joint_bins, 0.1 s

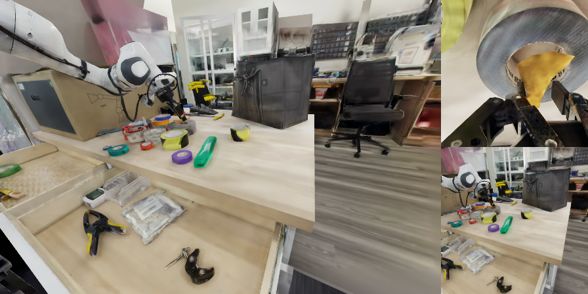R joints 4 58 -12 -58 -4 138 33, 873 -83 74, 37 -23 -90, 54 84 1, 37. Camera 269 -600 281, 79 42 -44, 43 -90 -7

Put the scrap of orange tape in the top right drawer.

128 128 128 128 128 128 128 0
